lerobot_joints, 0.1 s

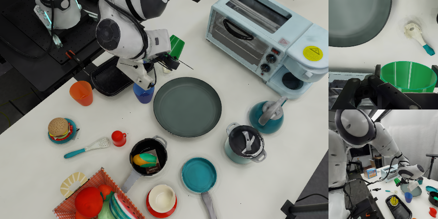R joints 3 17 -8 -125 53 127 -133, 541 70 134, 3 60 -80, -100 2 -3, 78. Camera 910 -370 857, -30 34 -89, 75 66 0
{"j1.pos": 2.8, "j2.pos": 16.5, "j3.pos": -8.5, "j4.pos": -125.5, "j5.pos": 53.1, "j6.pos": 126.6, "j7.pos": -133.3, "grip.pos": 88}

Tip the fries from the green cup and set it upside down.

{"j1.pos": 2.1, "j2.pos": 26.5, "j3.pos": -8.4, "j4.pos": -112.4, "j5.pos": 49.4, "j6.pos": 120.8, "j7.pos": -131.8, "grip.pos": 43}
